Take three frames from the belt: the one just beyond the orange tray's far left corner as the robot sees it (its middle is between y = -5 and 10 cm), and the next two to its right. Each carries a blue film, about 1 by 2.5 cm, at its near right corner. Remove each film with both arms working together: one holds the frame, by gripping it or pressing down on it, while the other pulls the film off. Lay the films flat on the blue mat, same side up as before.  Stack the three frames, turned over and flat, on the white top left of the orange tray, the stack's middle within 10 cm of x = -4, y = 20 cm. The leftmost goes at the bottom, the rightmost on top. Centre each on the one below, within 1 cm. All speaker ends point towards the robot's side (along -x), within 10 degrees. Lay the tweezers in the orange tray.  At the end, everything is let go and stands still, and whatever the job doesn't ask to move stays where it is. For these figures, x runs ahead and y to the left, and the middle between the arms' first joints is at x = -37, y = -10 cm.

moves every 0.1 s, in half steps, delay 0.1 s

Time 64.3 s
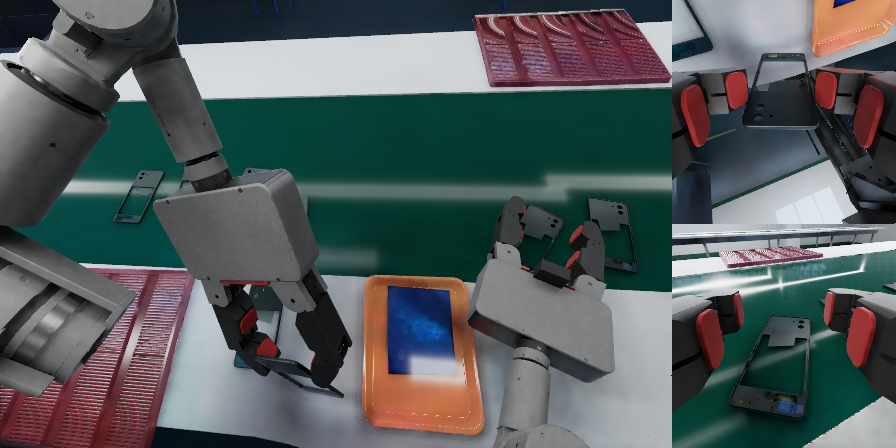C560 R590640326547527584587501451106e603602210 L475622260517581443593467481055e418554271

L495514488500490546500
L498512494501492532500
L500506496501496514500
hold
hold
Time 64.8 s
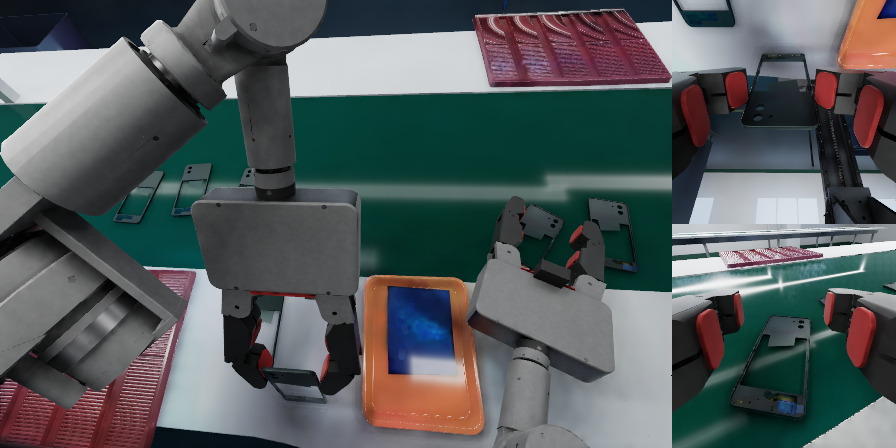C560 R590640326547527584587501451106e603602210 L475625257496583444599497488055e434548272

hold
hold
R500508502 L501504506
R501518506502500498500 L501510512
R501530508506500496500 L502512522502500500500
R499538510508500495500 L505512530504500500500
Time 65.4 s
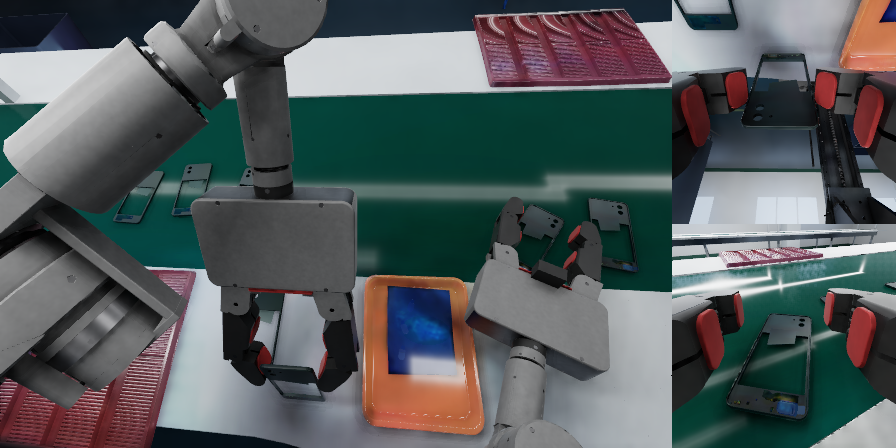C560 R591643327548524585587501451106e601601210 L474626259496583444599497488055e434546272

R499532506 L505508540510500499500
R496522504 L506504548514500499500
R498516502500500500495 L504506550512500499500
R498512500500500500495 L504508550512500499500
R500506500500500500489 L504510546512500499500
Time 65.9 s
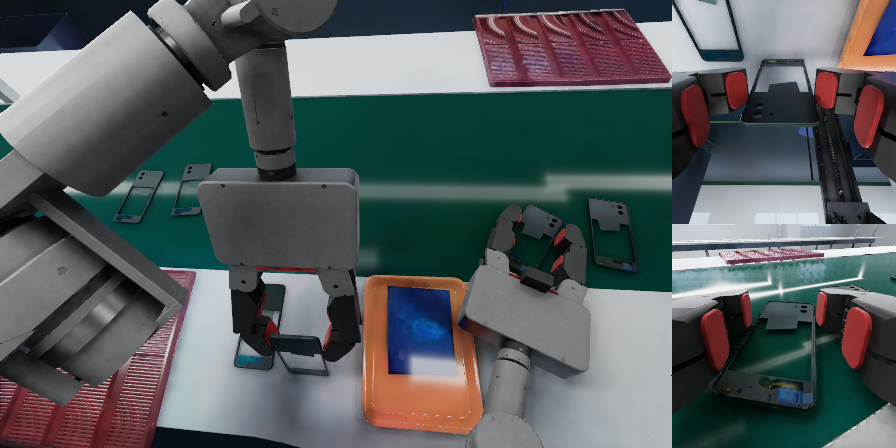C560 R590648328548521585587501451096e597600209 L475628270497587451599497488055e437542272

R500504500500500500489 L504512544510500499500
R500500500500500500489 L500500500500500500500
R500500500500500500489 L500500500500500500500
R502504500500500500489 L501502506
R500502500500500500489 L501502508
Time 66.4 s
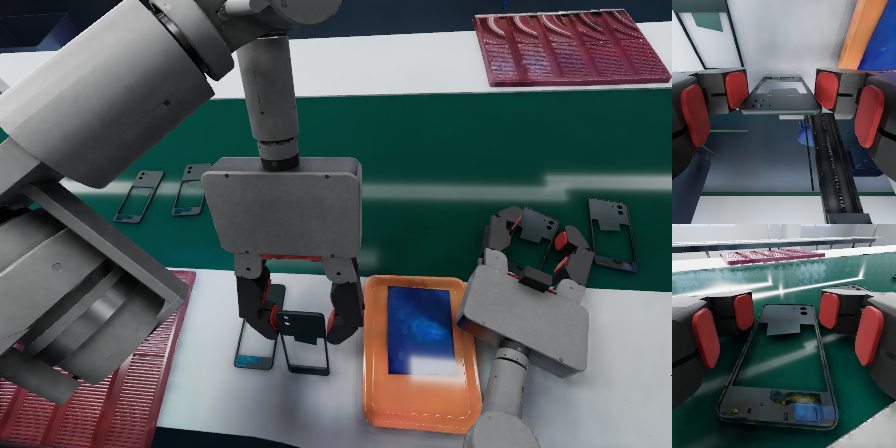C560 R590648328548521585587501451068e596600209 L476629276497590456599497488054e438540272

R500500500500500500489
R500500500500500500489 L500502504
R500500500500500500489 L501502508502500500500
R500500500500500500495 L502510524508500499500
R500500500500500500495 L503518540512500499500
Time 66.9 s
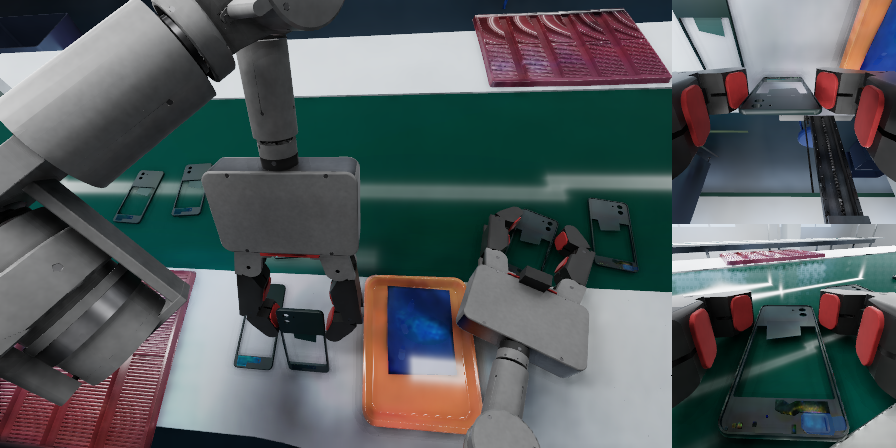C560 R590648328548521585587501451055e596600209 L477630277497590458599497487054e438541272

R500500500500500500495 L504524544516500499500
R500502500500500500505 L503526540516500499500e488534499
L501530532514500499500e490540497
L500532528514500501500
L502536526514500499500
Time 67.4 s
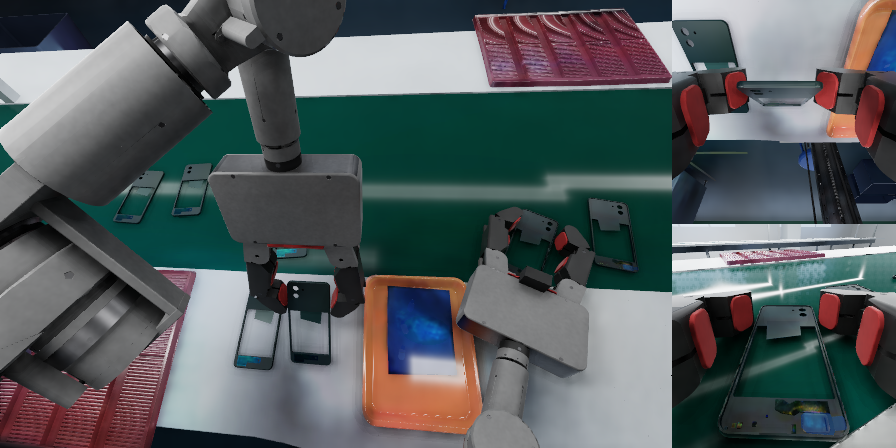C560 R590649328548521585587501451055e596600209 L477636288498596471599498486054e434547272

L500540526516500499500
L500544524516500499500
L500548520516500499500
L499524512512500499500e489546489
L499500506508500499500e499530490
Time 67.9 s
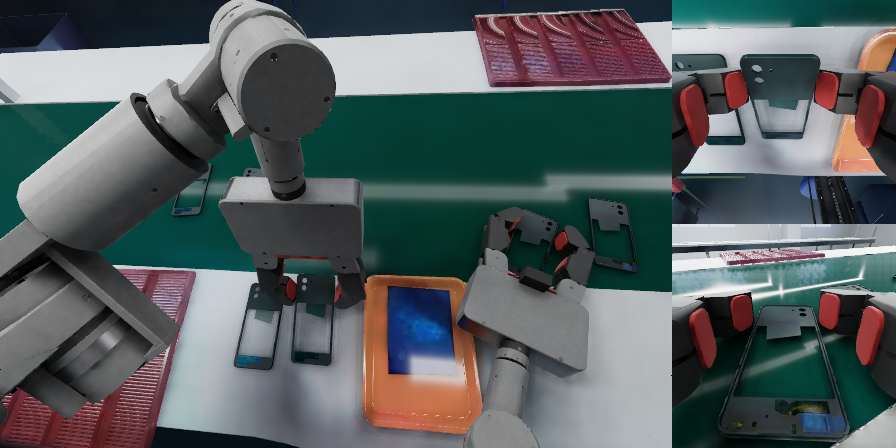C560 R590649328548521585587501451055e596600209 L477646293499599483599499487054e429556271

L486482503504500500505
L474474500
L444484499
L420500499
L411506497
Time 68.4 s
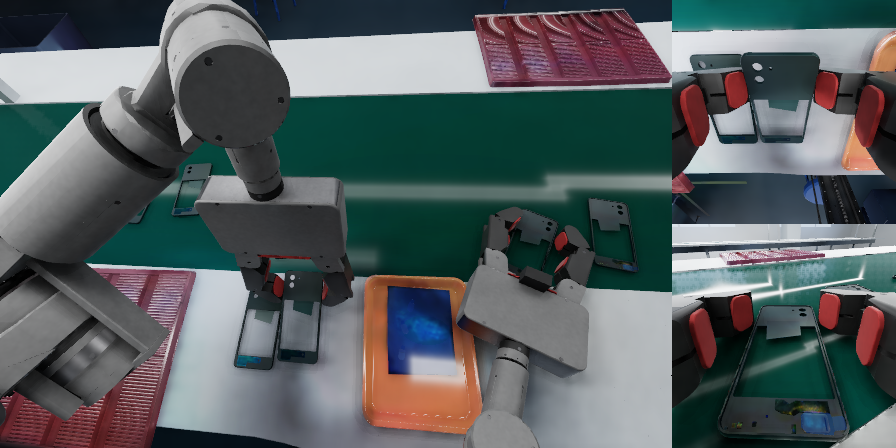C560 R590649328548521585587501451055e596600209 L470642294499599486599499486054e423559270

L417506495
L432506498
L442506499
L470502499
L492500499
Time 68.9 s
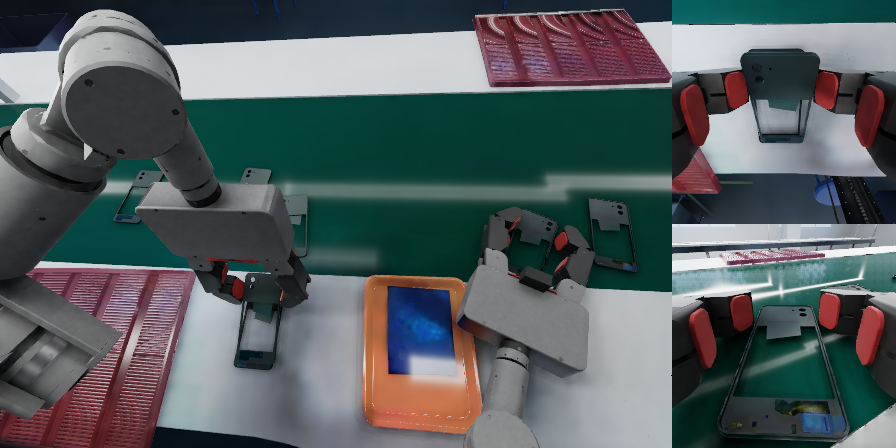C560 R590649328548521585587501451055e596600209 L450644294499599486599500487054e409563268

hold
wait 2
R500500502 L496504498492498503500
R502500502 L494508497486494503500
R504500506 L496510496488494503500
R505500510 L496512498490496503500
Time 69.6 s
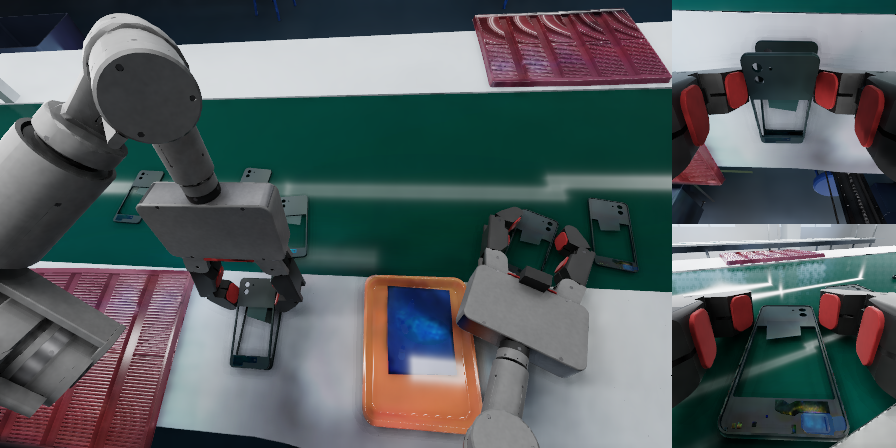C560 R590649328548521585587501451055e596600209 L449646292497598479599500489054e410562268

R505500512 L498512498
R505498510500500500505 L500508500
R504492506
R504486506
R502474504494500502500 L500500500500500500540
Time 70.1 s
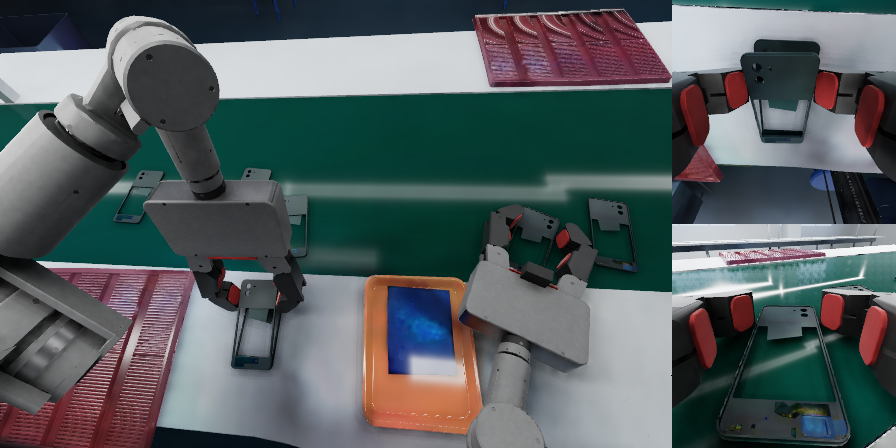C560 R591648330547522585587501451052e599600211 L449647292497597476600500491054e412560269

R502462504490500505500 L500500500500500500540
R504454504488500505500 L500500500500500500540
R504452502489500507500 L498500500500500500518
R502460502490500505500 L500500500500500500509
R504472502492500503500
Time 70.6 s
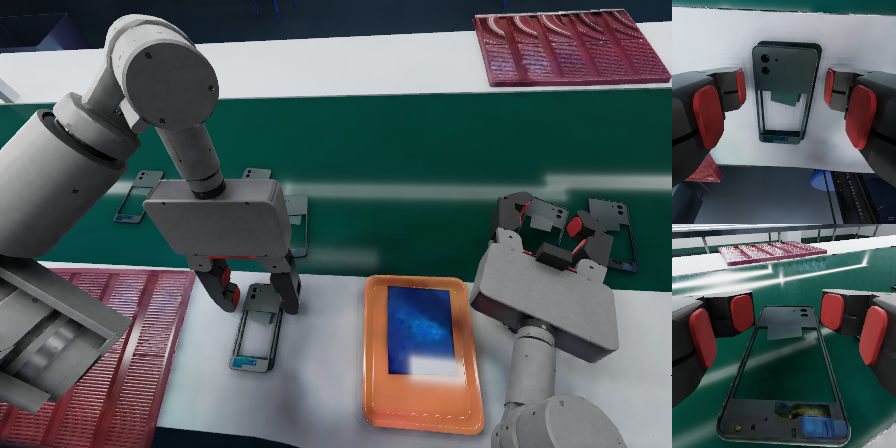C560 R591637331546531583587501451052e604600214 L449647292497597476600501490106e412560269

R502488502
hold
hold
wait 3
R477498518500490500500 L500488500
R453498536500480500500 L500478500
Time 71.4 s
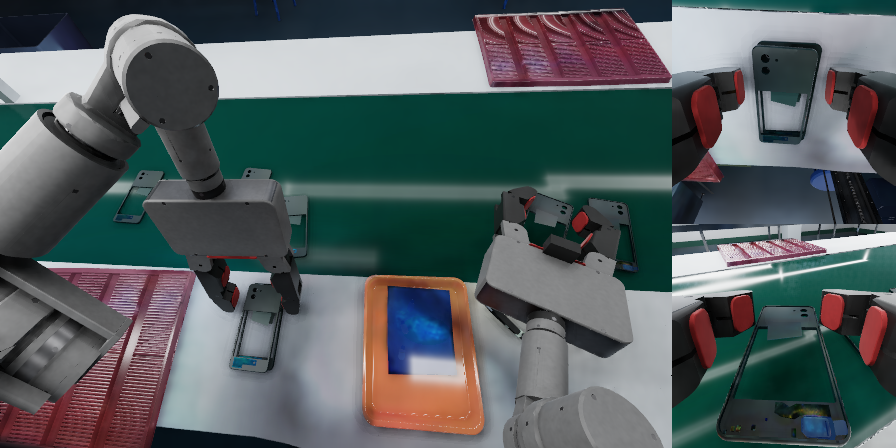C560 R591635332545534583588501452052e606599216 L449647292497597476600501490106e412560269

R411498558500462500500 L500464500
R380498572500450500500 L500450500
R361496560500444500500 L511448489497508484500
R353496544498442500500e574476542 L518454478493518470500
R341498515498436500500e582470543 L524464470490526457500
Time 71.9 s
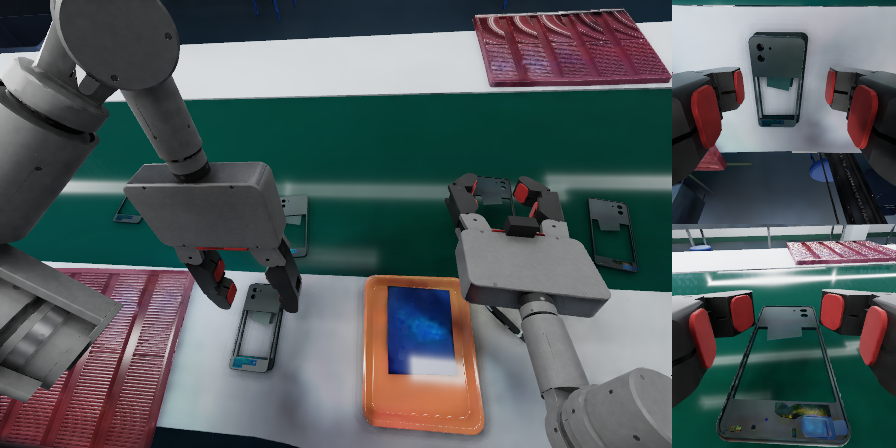C560 R559634347504534594600501495052e621597222 L452636290506596474598490484106e409557269

R333496494500434500500 L531472461488530449500
R343496465500436500500 L533474457487532445500
R355498444498438500500 L535474457487532445500
R369496425500440502500 L531478463494530448500
R378498410504442504500 L529484467502528454500
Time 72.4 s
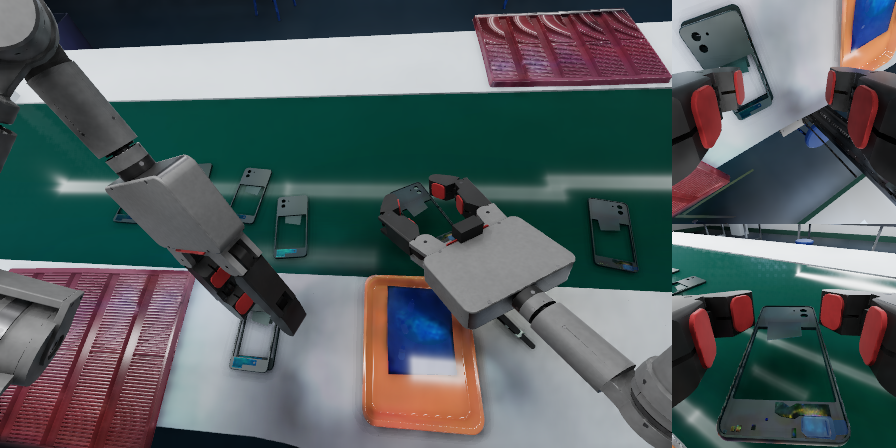C560 R522633339456534583589501546052e637588231 L459629281537584460577448463106e398560265

R394500390504444504500 L526494470521526458500
R407500377504444504500 L522500472537522461500
R427498370504446504500 L518506472545520462500
R440500361504446504500 L518508474549520464500
R461500345504446504500 L516508475547518466500e445570396
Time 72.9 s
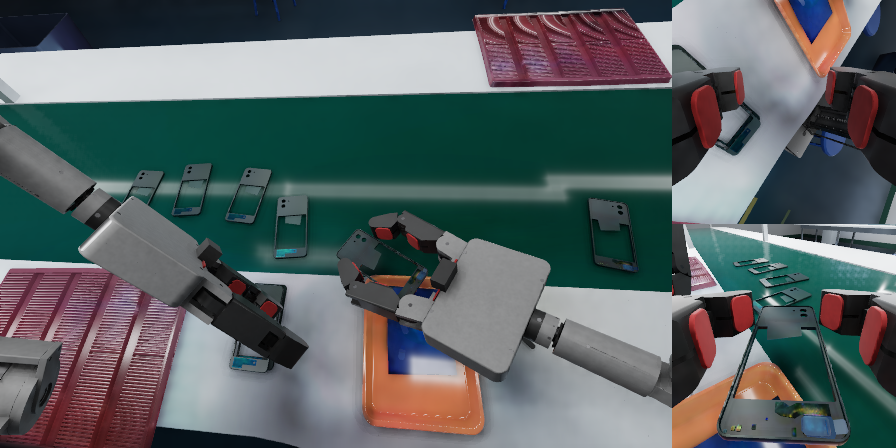C560 R497633308420529552555501584052e650578235 L466628274558576471543440432106e385576249

R474500332504444504500 L514508475543516466500e459564395
R493504340504450504500 L516508475545518466500
R504504351504454506500 L518508474547520464500
R510514401502470506500 L518510474549520462500
R509522441503484508500e497522488 L520510474549518462500
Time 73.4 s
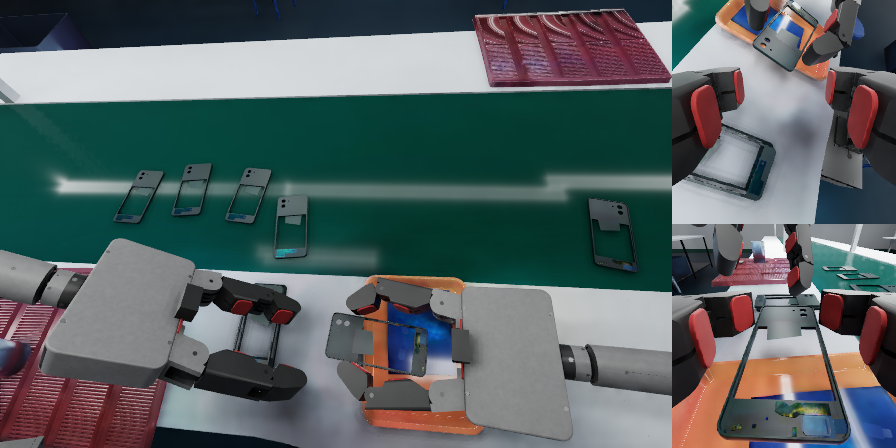C560 R493633269404524513513499599052e656572236 L470629269578562489513468406106e379593222

R504524476501494508500e491526487 L520508474545516464500
R499516494499498506500 L518508476543516466500
R498508496 L517512485530512477500
L515516491517506487500
L512514495505502494500
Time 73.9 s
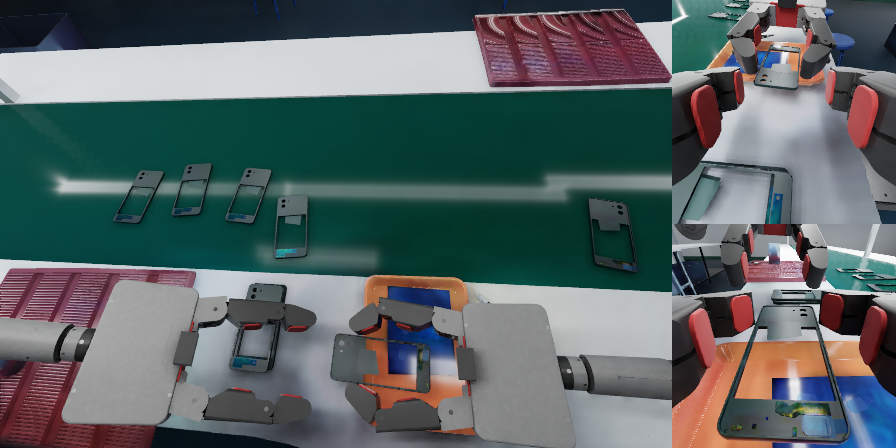C560 R494638264402520509509499600052e655577234 L475632263591541496495502400106e386604203

L508512497
L504506500
hold
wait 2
R502506500
R504512500
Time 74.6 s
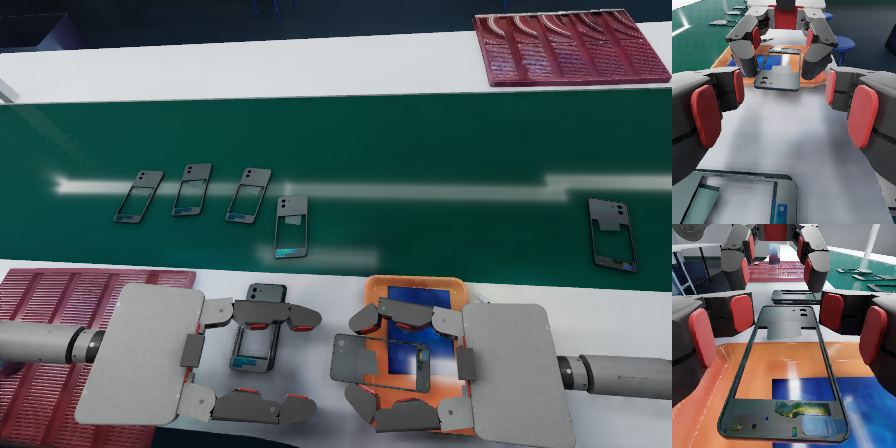C560 R494638264402520509509499600052e655577233 L476633263592539496495504400106e388605202

R504514500
R502514500498500502500
R500508500498500502540
R500502498498500500540
R500498498500500500540
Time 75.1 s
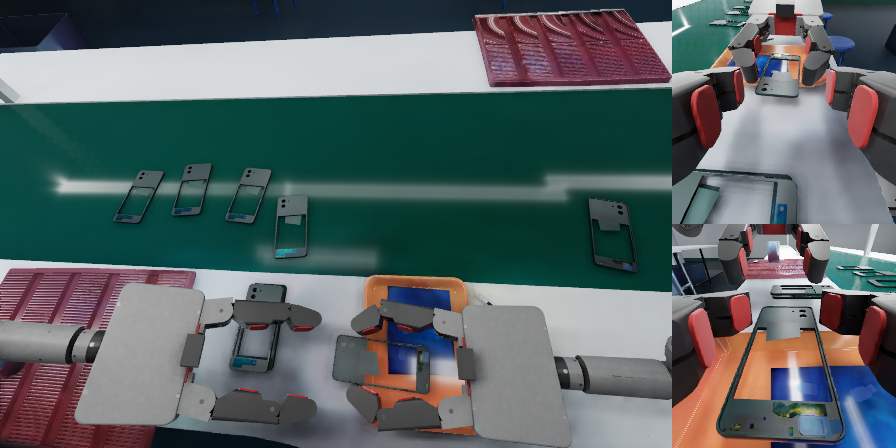C560 R495641264402519509509500600085e654579232 L476633263592539496495504400106e388605202

R500498500500500500523
R500500500500500500514
hold
R502490500
R502480500
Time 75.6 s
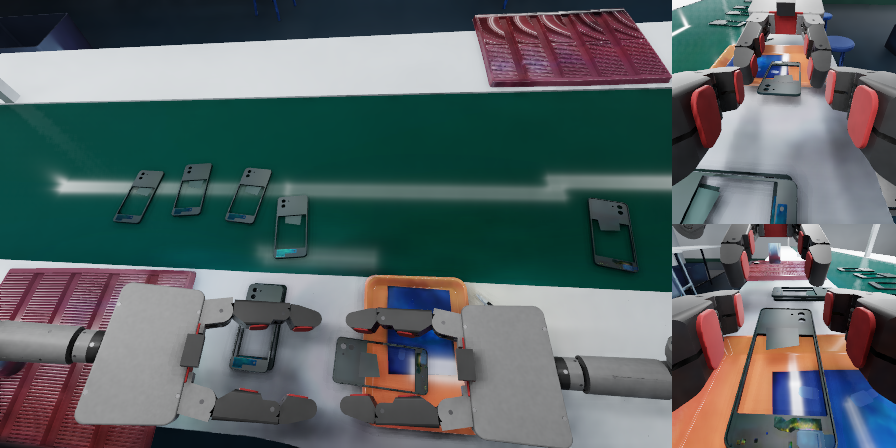C560 R494640264402519509509499600106e655578232 L476633263592539496495504400106e388605202

R524462500
R548448498
R554452499
R550460500
R530478499
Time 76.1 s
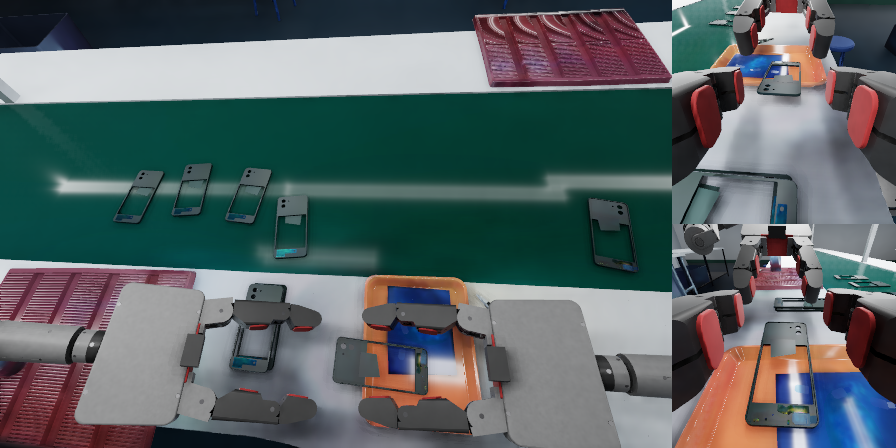C560 R503629263402518508508499600106e664571232 L476633263592539496495504400106e388605202

R510494501
hold
hold
R504498498488504499500 L506512505500504500500
R506496496476508500500 L515524511502508500500
R510490495454514500500 L525538512500512500500
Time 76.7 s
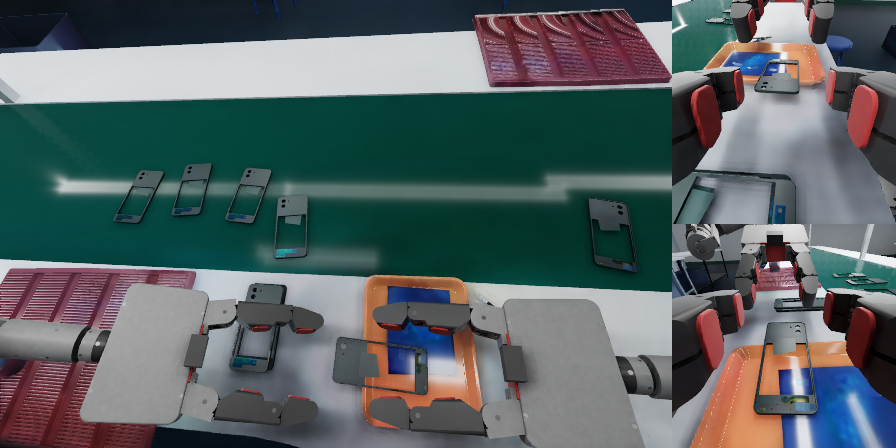C560 R506627262402519509510505599106e667566232 L477636263592539494493503400106e389605203

R515486493436520499500 L533544515500514500500
R517482491428522500500 L543538508500508502500
R517484491426524500500 L552528500
R517484493426524500500 L542518496500502500495
R519484490424524500500 L528512496500502500495
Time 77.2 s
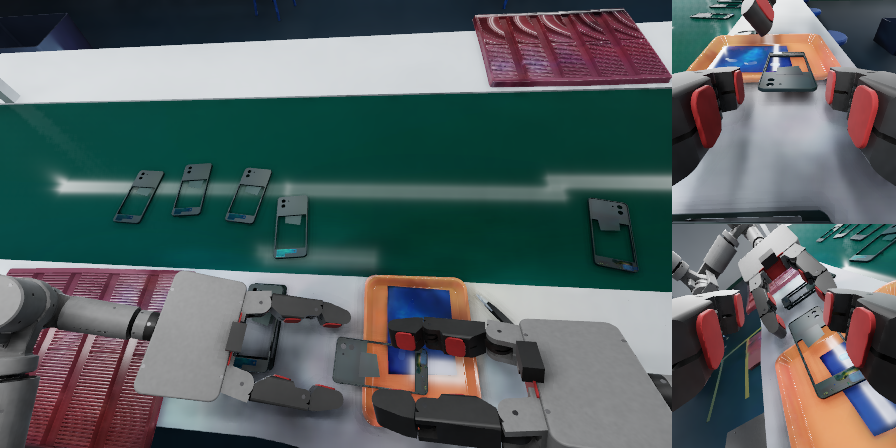C560 R509624260404526513527560575106e671555234 L488644266591539488486504401098e393606211

R517484493424522500500 L514506499500500500489
R517486491426522500500 L502504500500500500489
R515486491428522498500 L500500500500500500489
R515488489430522498500 L500500500500500500489
R511490493448516500500 L500500500500500500489
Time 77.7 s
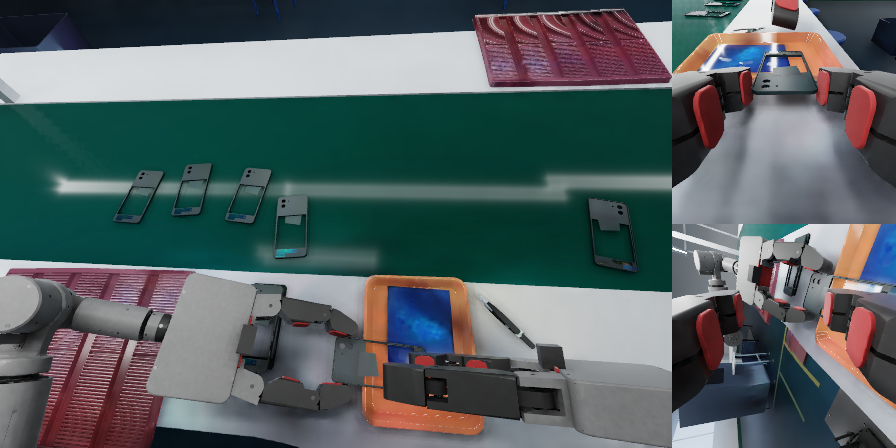C560 R514620258407536511537592513106e671538238 L490645265591539488485504401072e395607211

R508494495466510501500 L500500500500500500489
R504496498484506499500 L500500500500500500489
L500500500500500500489
L500500500500500500489
L500500500500500500495
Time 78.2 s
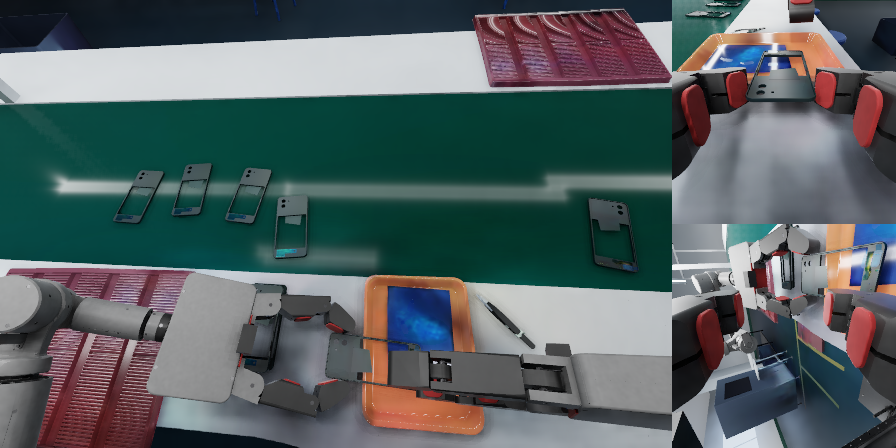C560 R516619256408538510537592490106e669531239 L490645265591539488485504401057e395607211

L500500500500500500495
L500500500500500500495
R500510500 L500500500500500500505
R500518500
R500526500 L498498500
R500530500 L498496500
R500526498 L498496500
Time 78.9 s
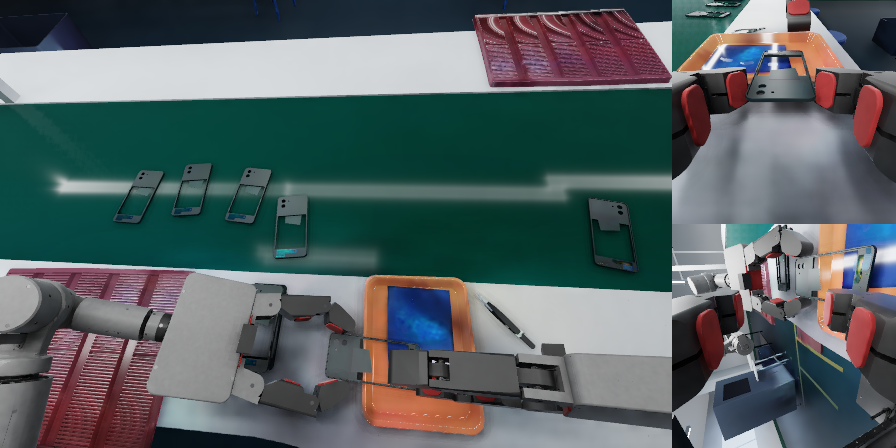C560 R516624257408538510538592490106e668534240 L490645265591539488485504401057e395607211

R500522498 L496496500502500500500
R500512500 L498496500
hold
hold
hold
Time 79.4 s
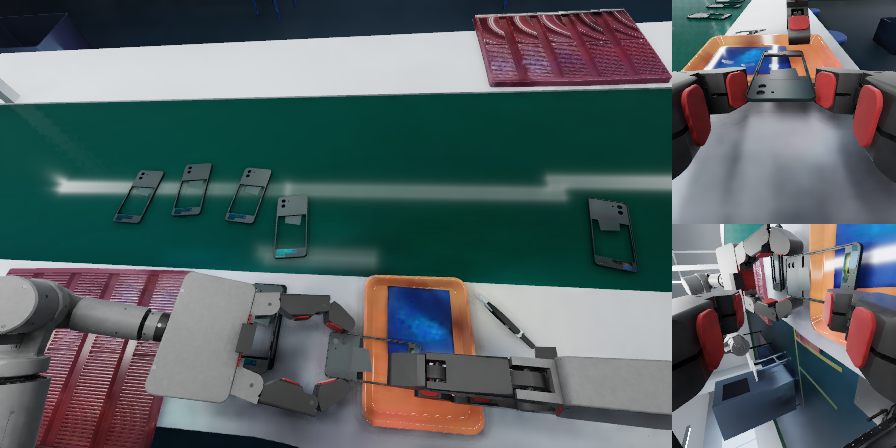C560 R516627256408538510537592490106e668538240 L490644266591539488485505401057e395607211

hold
R497504506
R495508510
R493512515
R493512515
R495510512
R499508510
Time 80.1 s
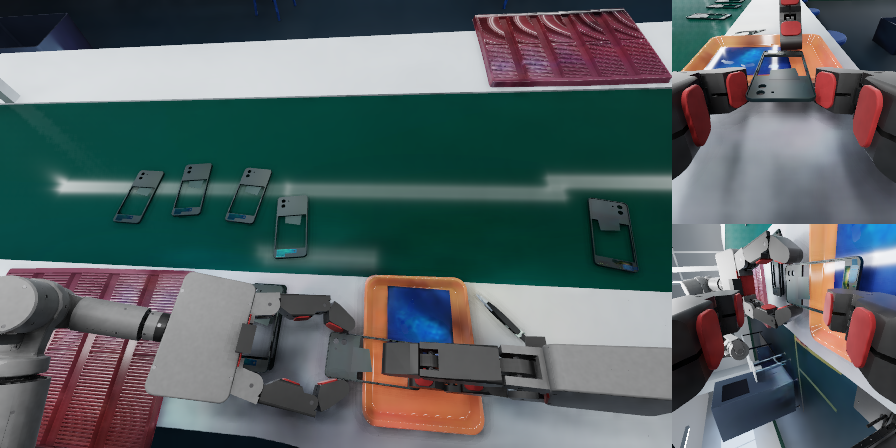C560 R514629260408538510537592491106e665538242 L490644266591539488485505401057e395607211

R501504510
R501502512
R501500514
R501500512
R503500512
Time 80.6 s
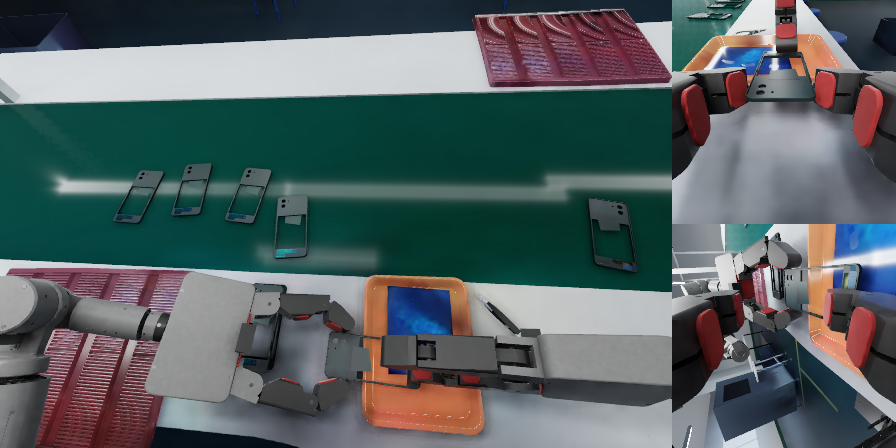C560 R514630263408538510537592490106e664538243 L490644266591539488486505401057e395607211

R503500514
R501500514
R501500514
R501498512
R501496510
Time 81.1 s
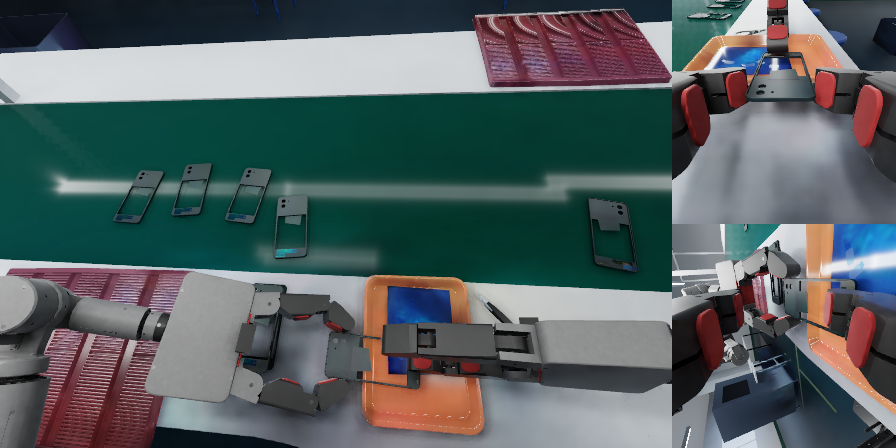C560 R515630267408538510537592490106e662537244 L490644266591539488486505401056e395607211

R503496510
R503496512
R503492508
R502486504
R502484504
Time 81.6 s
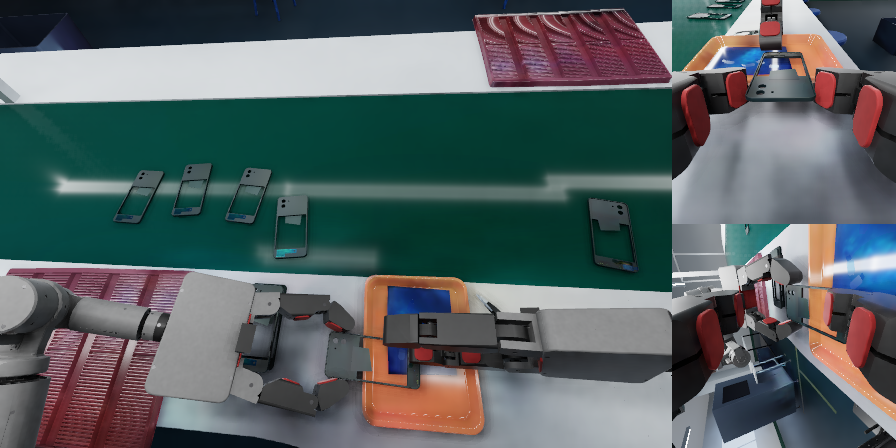C560 R516628269408538510537592491106e661535244 L490644266591539488486505401056e395607211

R502482502
R502488500
hold
hold
hold
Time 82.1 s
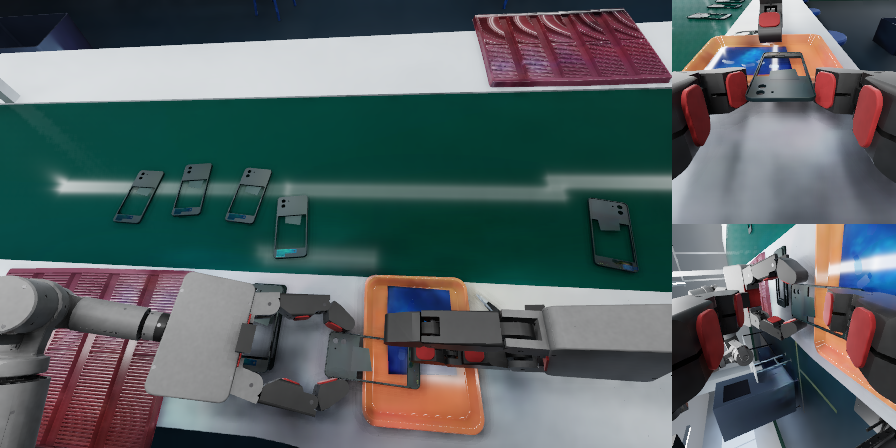C560 R516625269408538510537592491106e662531244 L490644266591539488486505401056e395607210

hold
R508492499 L500500498
R518482498 L498498496
R530470499504500500500 L495492492
R538464501506498499500 L495488490
R537484513524498496500 L489478491
R532506523540498493500 L483470493
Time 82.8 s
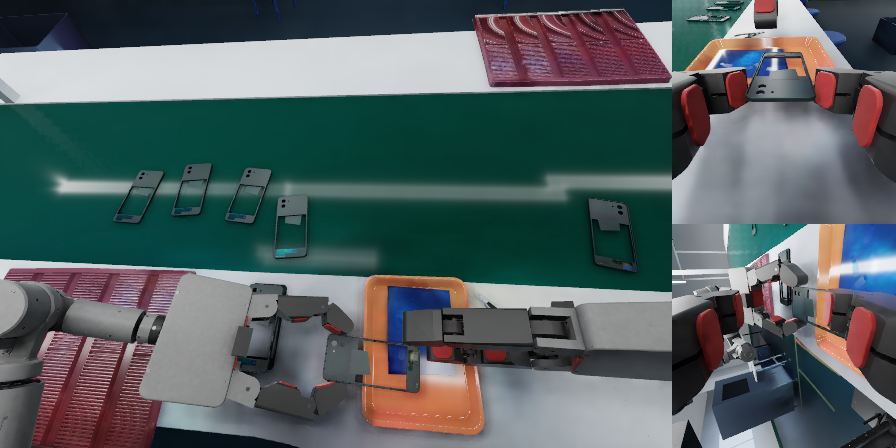C560 R522620269408538511538592496106e667527240 L489642264591539488485505401056e394607210

R525522532553498491500 L482464496493498507500
R521530536561498491500 L482462496487496511500
R519528535559498489500 L485464493474492522500
R517522533555498489500 L492464495464488529500
R514520529559498489500 L492462495459486536500
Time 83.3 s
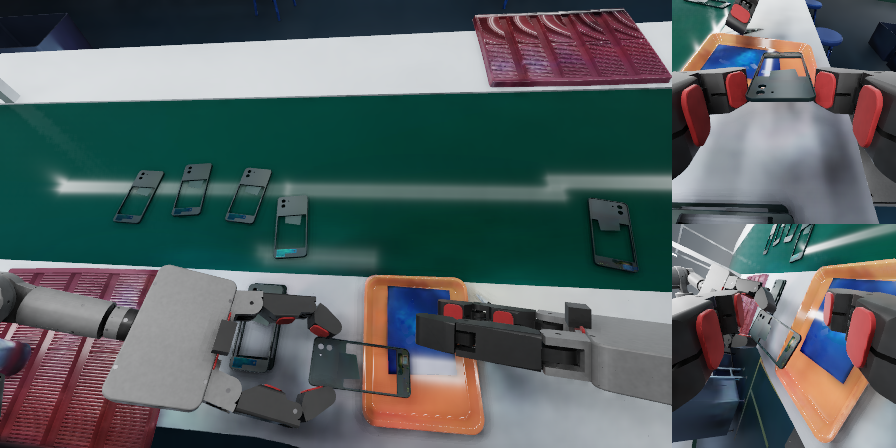C560 R528625278411535529545577545106e679546228 L485632262586549485492484402056e389601217

R514524525563498489500 L492462495453486540500
R515528517563498489500 L492460497451486540500
R515530513563498489500 L490460499453486540500
R512528501563498489500 L490462499455486538500
R507522491561498489500 L492464497457486536500
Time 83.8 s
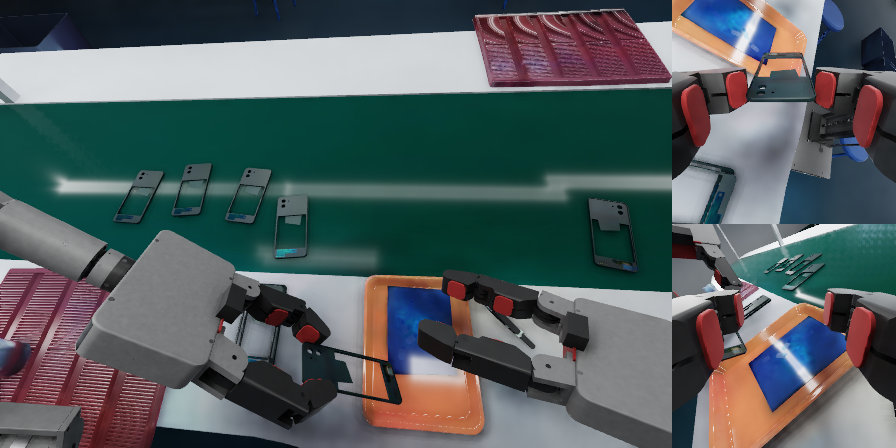C560 R531630283413521545549534580106e683571208 L482623260567568469518445419056e389586242

R519518490551502488500 L492466497455486538500
R529512492541508489500 L494466497453486538500
R576508496521526484500 L494468497453486540500
R616504498503542484500 L492470495453486540500
R632514493491544485500 L492478495465484541500
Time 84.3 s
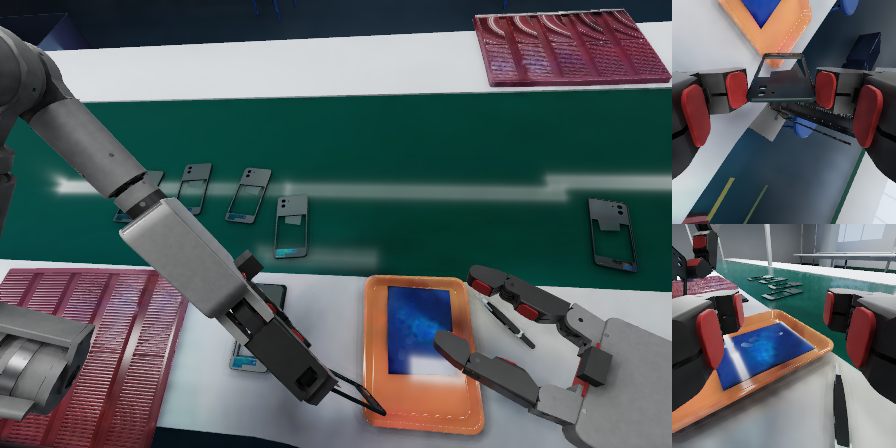C560 R546631283425516564565502576106e682585181 L480615259548569446550428452056e399567262

R627518483487542487500 L492486495475482542500
R581520485489526491500 L489496493490478547500
R564524497492522495500e493492444 L487504491503476554500
R547524504494514497500e493498468 L487508489507476558500
R514520501496504500500 L487508489507476560500
